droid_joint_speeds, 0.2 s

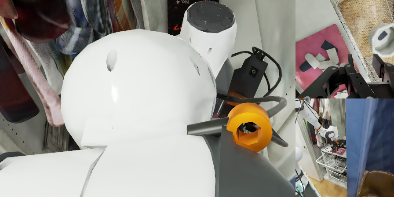R joints 45 21 -33 -133 19 150 -83, 512 87 65, -1 -2 -100, -99 16 1, 38. Camera 149 61 869, 41 15 -90, 31 -95 -2

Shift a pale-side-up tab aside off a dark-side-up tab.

[-0.47, 0.22, 0.37, 0.29, 0.04, 0.10, -0.80, 0.57]
